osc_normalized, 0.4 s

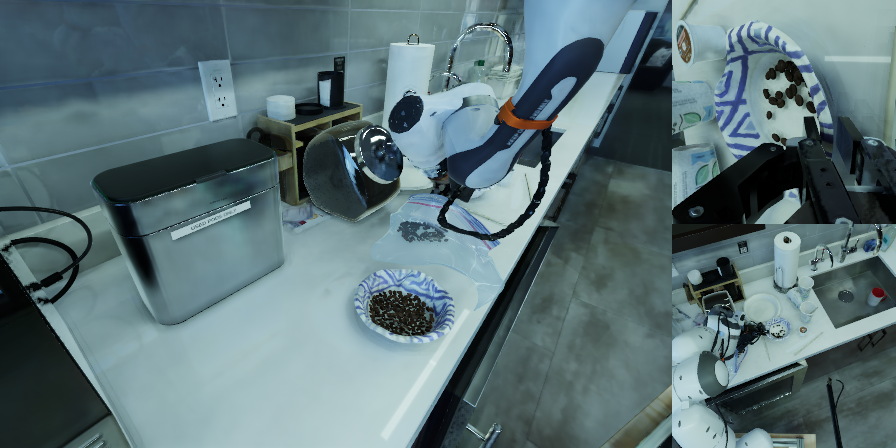R 603 -36 37, 22 -72 -65, -20 62 -76, 20. Camera 81 566 402, 75 -38 -54, -44 -90 1

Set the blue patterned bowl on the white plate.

[0.010, -0.034, -0.030, -0.007, -0.002, -0.019, 0.55]
